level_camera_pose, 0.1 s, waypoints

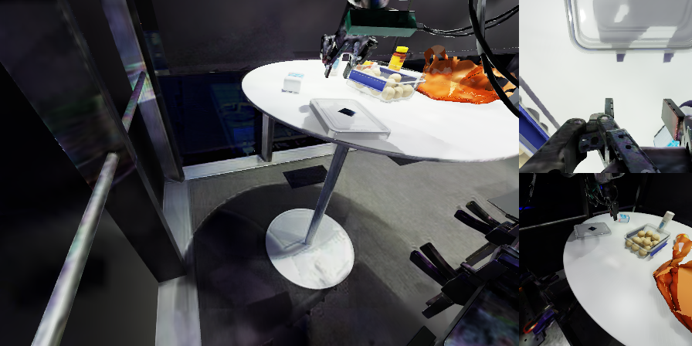R 225 146 632, -2 94 34, -100 0 -4, 50. Camera 226, 3 64 77, 100 -4 0
R556537408498594534400500496050

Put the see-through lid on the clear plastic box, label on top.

R556537408499594534400500496050
